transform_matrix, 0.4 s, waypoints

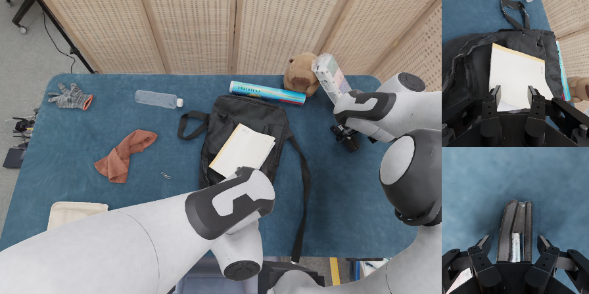R 544 -461 23, 0 0 -100, -53 85 0, 72. L 329 -45 126, 71 1 -70, 66 -37 66, 42. Camera 148 -8 853, 36 2 -93, 6 -100 0
right matrix: -0.851 -0.525 -0.002 0.544 -0.525 0.851 0.002 -0.461 0.001 0.003 -1.000 0.023; gripper: 0.072
left matrix: 0.250 0.655 0.713 0.329 0.929 -0.370 0.015 -0.045 0.274 0.658 -0.701 0.126; gripper: 0.042

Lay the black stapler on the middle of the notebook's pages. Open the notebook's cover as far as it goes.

right matrix: -0.851 -0.525 -0.003 0.544 -0.525 0.851 0.002 -0.461 0.001 0.004 -1.000 0.023
left matrix: 0.406 0.665 0.627 0.359 0.852 -0.524 0.004 -0.152 0.331 0.532 -0.779 0.125
